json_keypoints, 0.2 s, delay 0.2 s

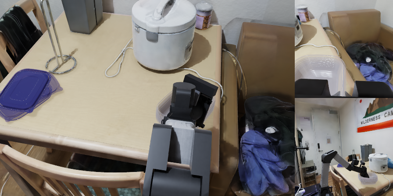R 471 -55 106, 82 -44 -37, -46 -89 2, 7. Camera -116 8 753, 68 14 -72, 20 -98 0
{"arm": {"points": [372.6, -2.6, 150.8, 477.3, -42.7, 105.8, 464.7, -66.9, 106.3]}}

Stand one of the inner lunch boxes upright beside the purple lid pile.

{"arm": {"points": [376.5, -2.1, 206.9, 481.6, -45.2, 167.0, 472.4, -62.9, 166.7]}}
